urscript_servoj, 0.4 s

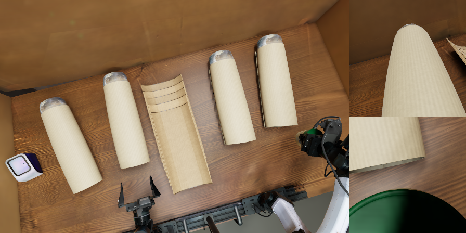R joints -46 72 68 -64 -11 -21, 220 -432 211, 40 -16 -90, -40 -91 -2, 64. L joints 5 0 0 -3 8 18, 241 242 186, 100 -6 -5, -7 -96 -27, 103. Camera 313 70 1034, 15 -4 -99, -28 -96 0
servoj([-0.8055, 1.2586, 1.1858, -1.1131, -0.1874, -0.3732]) # right
rq_move(95) # right
servoj([0.0806, 0.0027, 0.0078, -0.0610, 0.1338, 0.3067]) # left
rq_move(0) # left

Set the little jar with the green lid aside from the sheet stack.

servoj([-0.9951, 1.3375, 1.2546, -1.0655, -0.2668, -0.4957]) # right
rq_move(109) # right
